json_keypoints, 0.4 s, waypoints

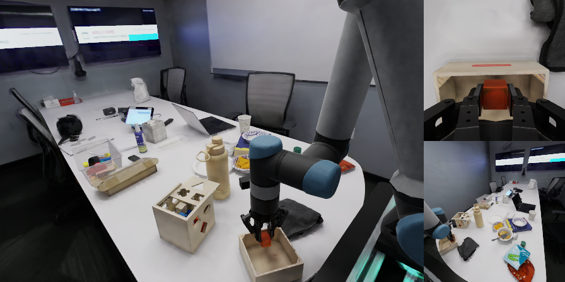R 297 164 72, -1 0 -100, -49 -87 0, 27. Camera 28 535 589, 71 -56 -42, -65 -76 -9
{"arm": {"points": [298.3, 163.9, 192.2, 308.8, 184.1, 72.1, 285.9, 143.5, 72.3]}}

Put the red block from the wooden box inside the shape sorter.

{"arm": {"points": [302.0, 165.8, 299.2, 311.3, 183.0, 179.2, 291.8, 149.0, 179.2]}}
